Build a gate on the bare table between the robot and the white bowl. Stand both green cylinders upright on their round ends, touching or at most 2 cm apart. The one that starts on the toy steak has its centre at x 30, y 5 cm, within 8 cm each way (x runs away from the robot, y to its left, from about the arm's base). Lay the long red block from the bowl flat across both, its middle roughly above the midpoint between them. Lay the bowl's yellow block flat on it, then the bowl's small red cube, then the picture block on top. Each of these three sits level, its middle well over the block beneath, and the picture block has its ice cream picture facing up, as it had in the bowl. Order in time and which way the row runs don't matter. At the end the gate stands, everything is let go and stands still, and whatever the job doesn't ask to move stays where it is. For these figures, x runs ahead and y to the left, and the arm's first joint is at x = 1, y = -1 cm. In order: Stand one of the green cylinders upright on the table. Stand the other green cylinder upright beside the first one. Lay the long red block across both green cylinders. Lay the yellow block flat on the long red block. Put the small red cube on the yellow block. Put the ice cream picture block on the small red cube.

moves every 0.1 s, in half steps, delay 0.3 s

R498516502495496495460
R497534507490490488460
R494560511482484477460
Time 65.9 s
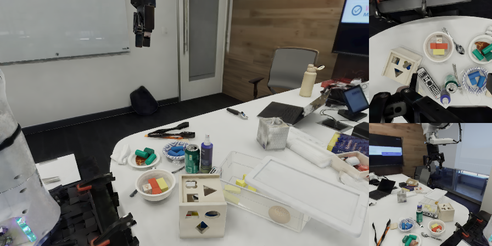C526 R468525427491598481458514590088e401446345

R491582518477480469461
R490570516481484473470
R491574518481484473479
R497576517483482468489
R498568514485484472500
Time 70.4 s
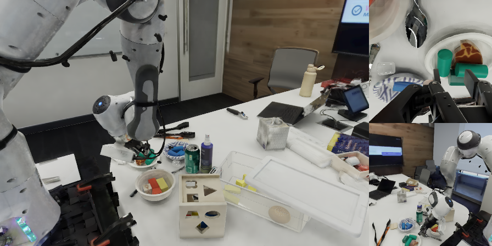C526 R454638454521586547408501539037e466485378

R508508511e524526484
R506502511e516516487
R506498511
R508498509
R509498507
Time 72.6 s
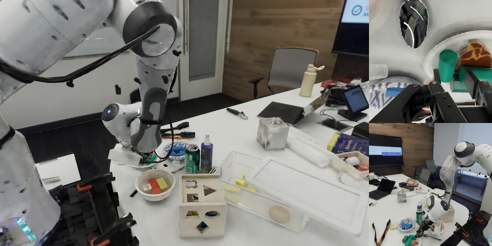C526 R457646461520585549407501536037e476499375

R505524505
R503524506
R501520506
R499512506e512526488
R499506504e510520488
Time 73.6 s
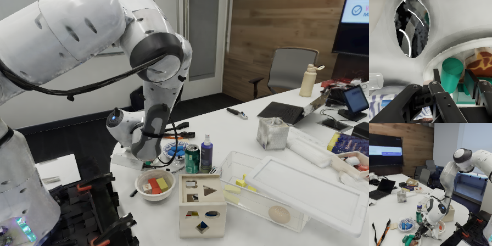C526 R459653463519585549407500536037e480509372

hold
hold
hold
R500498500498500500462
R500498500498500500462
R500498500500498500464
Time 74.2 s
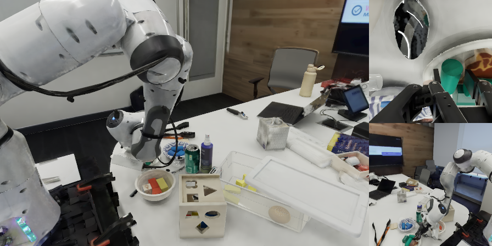C526 R458653464519585549407500536037e481510372

R500498500500498500473e508508487
R500498500500498500473e508508487
R500498500500500500473
R500474498
R498450498
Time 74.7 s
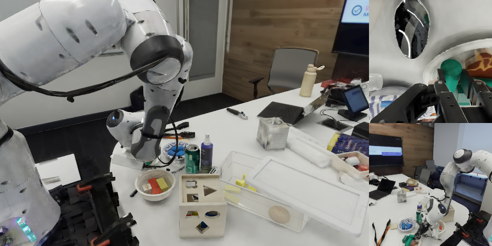C526 R459653464519585549406501535027e481510372

R497412484492502499490
R500380465485502496490e457364483
R508380436470502491490e429332502
R512390413459500485490
R515414396452500482490
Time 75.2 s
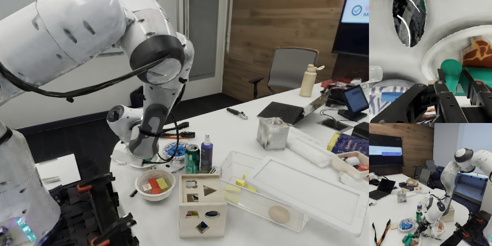C526 R458648465519586548407500537027e480507370

R515428392448498480490
R516440392448496478490
R519444393448496478490
R523450393448494478490
R524454389448492480490
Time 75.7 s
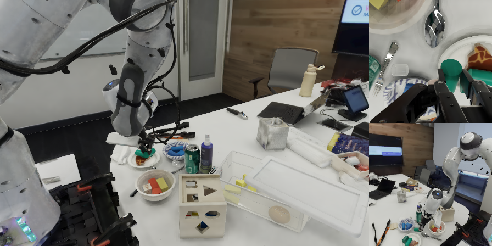C526 R460635452523595523408513536027e470485371

R526458386447490485490
R526460386447488488490
R521466419464490490490
R518468424464490494490
R517468418461490496490
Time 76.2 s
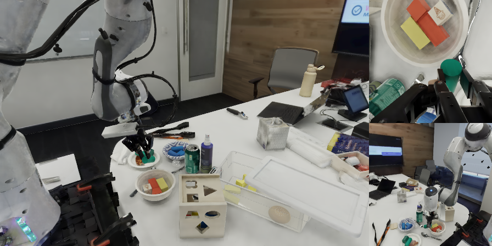C526 R462629433529595491408530524027e459473373

R514470435469492497490
R513470431468492501490
R515468420463492506490
R515470435470494503490
R517472430469496507490
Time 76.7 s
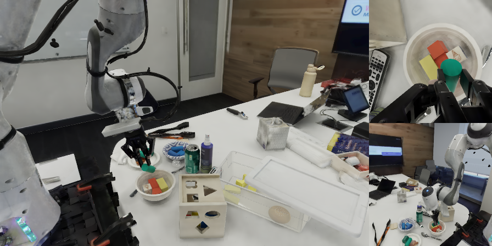C526 R464627418529590468406533510027e456470372

R519474422463496512490
R520476412458498517490
R522478411457502521490e512508498
R522488413457506523490e523522504
R522496415458510525490
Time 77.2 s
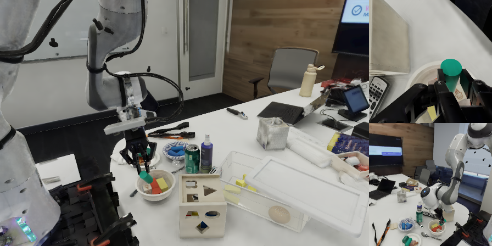C526 R465624402522582448403525499027e457470372

R521508417458514525490
R521516419458516525490
R519540430461516521490
R517560442464516516490
R515562459471514511490
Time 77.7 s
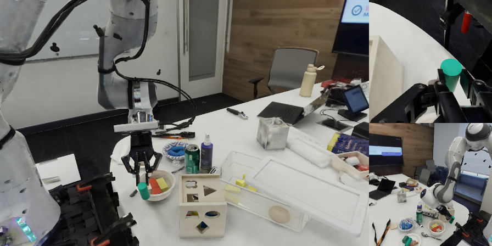C526 R467622384505567426400508499027e462475371

R513564480481508505490
R514558498488504500490
R515548506491500495490
R520538509493498493490
R523530506494496491490
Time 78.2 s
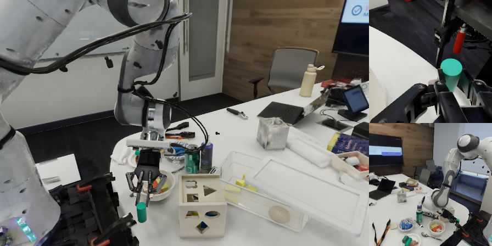C526 R467633375491555417400496508027e471489374

R525524506496496488490
R527522504496496488490
R529520501496496488490
R529522501496496488490
R527522502496494488490
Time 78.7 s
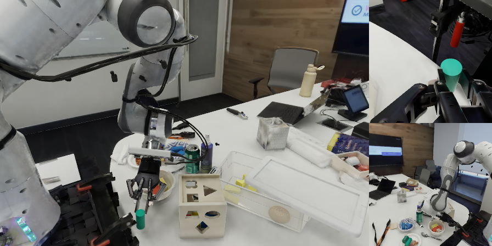C526 R466640375490554416401494509027e474496376

R527518504498494488490
R525512504498494486490
R525506504498496486490
R527502504498496486490
R527502502498496486490
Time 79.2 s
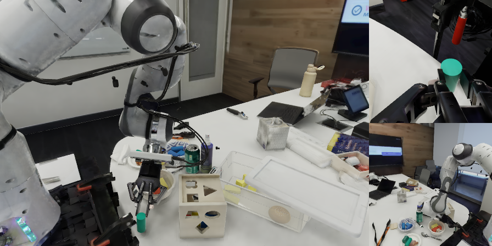C526 R467642375490553416401494508027e475499377

R525502502498496486490
R521500503498498488490
R512500502499498492490
R506498501
hold
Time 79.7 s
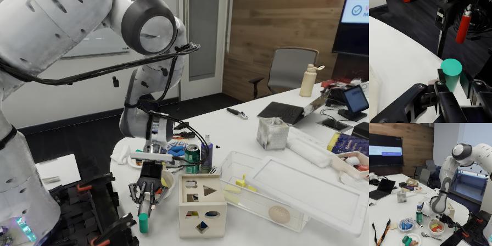C526 R469643375492553416400497507027e475499378

hold
hold
hold
hold
hold
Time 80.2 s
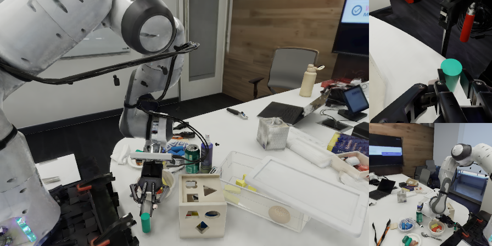C526 R470643376495553415400500506027e474500379

R500504500
R500510500
R500514500
R500520500
R498522502
R498524502
R497524505
R497524505
R497522507
R497518507
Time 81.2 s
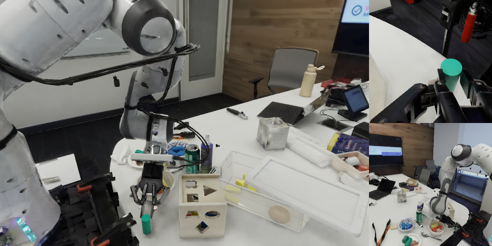C526 R470644375495553415400500506027e474500379

R497516507
R497514507
R497514507
R497514505
R498512502
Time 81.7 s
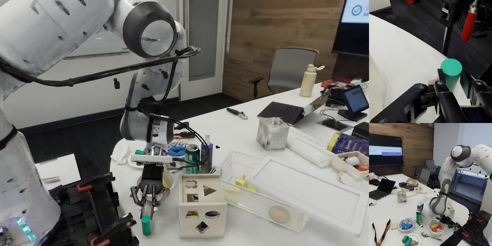C526 R470645375495553415400500506027e475501379

R500500500
R500500500500500500490
hold
hold
R500500500500500500516
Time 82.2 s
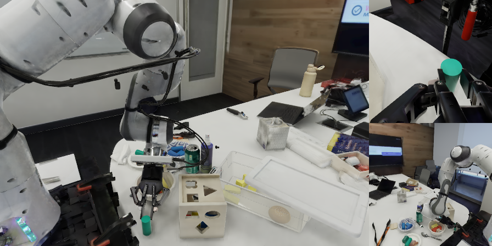C526 R470646375495552415400500506027e474502380

R500500500500500500516
R500500500500500500516
R500498500500500500510
R501472508
R501446518
R492422550509504492500
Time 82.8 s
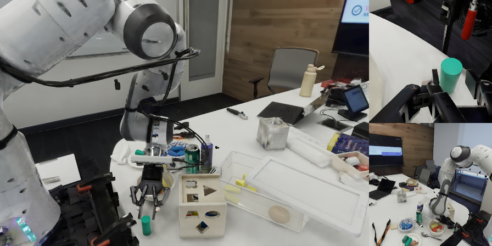C526 R470646376495552415400500506043e474502380

R482400576518506487500
R470402586525512478500
R461416583528514473500
R462440553523512478500
R459456547522516474500
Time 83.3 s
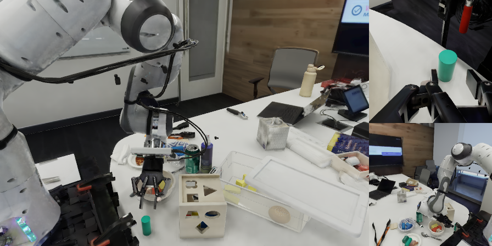C526 R470639387497559419400506508043e472496380

R458464552523520470500
R464470538518516477500
R463468545516518473500
R462468553517522467500
R460468563518528463500
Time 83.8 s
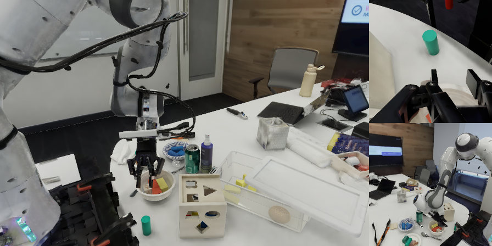C526 R464634401501572430404521519043e466487381

R457468570520532460500
R457468570518534461500e442460530
R459470568516536461500e442466532
R464472567514538461500
R469474570514540461500
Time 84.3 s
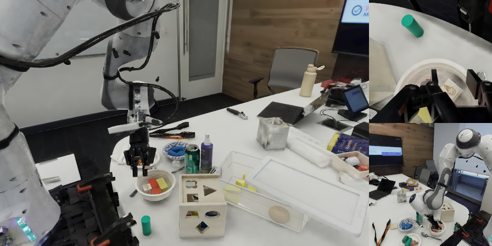C526 R459633413507578438414536536043e461484384

R473478569514542463500
R473482569514544465500
R473484569515544467500
R473486569515546467500
R471488570517546469500
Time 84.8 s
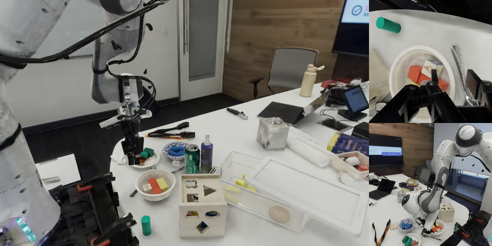C526 R451631428513582445436550559043e453482391

R469490568517546471500
R469494568519546470500
R469496568520544472500
R469498568520544472500
R469500568520544472500
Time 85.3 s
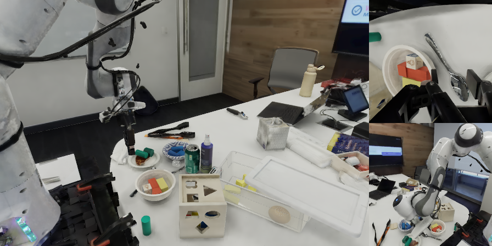C526 R445630442517586451467552579043e447482397

R471500568521542470500
R471502568521542470500
R471502568523538468500
R475504569523536466500
R477504571522534462500
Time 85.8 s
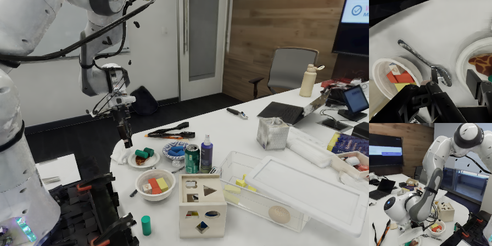C526 R440629456522589459499542591043e440483402

R480506572522532460500
R484508572521530458500
R487510571517528455500
R491514570514528453500e415564553
R495518568512526451500e410580554
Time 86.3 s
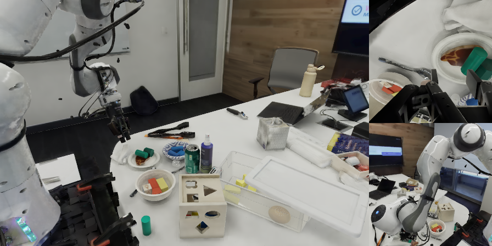C526 R433630470534589468527523593043e429487409

R500516549506518463500
R514526524502512475500
R529530505498510486500
R541530493497508492500
R541526489495506495500
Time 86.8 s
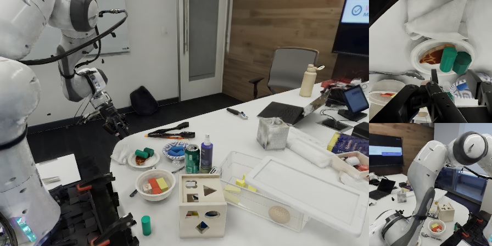C526 R429633483553580472544502590043e415496417

R531522489495504497500e493518507
R521518490e489514506
R515516491498504498500
R509516490
R507516491
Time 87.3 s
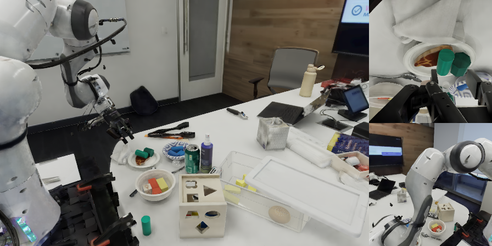C526 R435638482556577471546500589043e413501419

R507516491
R505512491e490506504
R503508491e490504502
R499504492
R497502492
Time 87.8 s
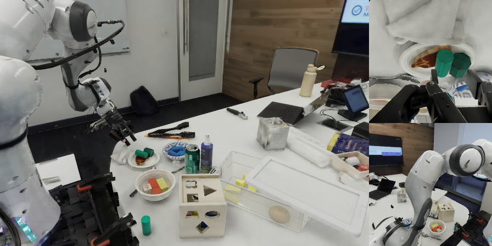C526 R437641482557577471546499589043e412503420

R497502492
R501502492
R501502496
R501500496
hold
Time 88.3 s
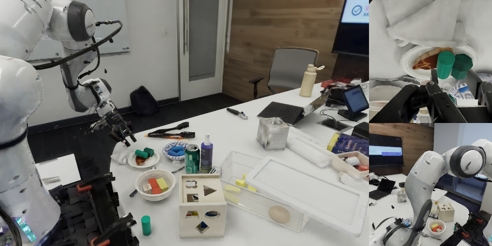C526 R437642481557577470548499588043e411503420

hold
hold
R512518496
R521534492
R529544491
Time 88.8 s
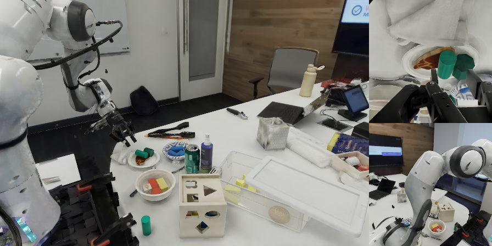C526 R437642481556577469547501588043e411504420

R529546493500502498500
R526540498e495530509
R520532501e491524508
R513520504
R507514503
R504512499
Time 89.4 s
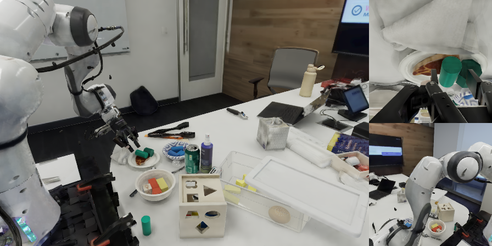C526 R442648479556576468548502587043e411507421

R506514497
R507516495
R509516492e482506501
R505512495e482502501
R503508495
